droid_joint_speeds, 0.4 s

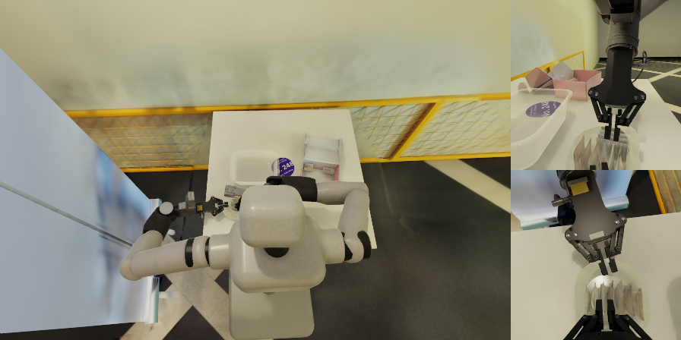R joints 54 25 -87 -111 63 53 -10, 273 139 86, 10 58 -81, 98 -18 0, 5. L joints 1 59 37 -76 -50 -38 -68, 289 193 67, 15 -97 -17, -99 -15 -1, 7. Camera -163 47 1290, 46 0 -89, -4 -100 -2

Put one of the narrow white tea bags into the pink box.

[0.00, -0.04, -0.03, 0.06, -0.02, -0.03, 0.01, 0.93, 0.00, 0.00, 0.00, -0.01, 0.00, 0.00, 0.01, 0.90]
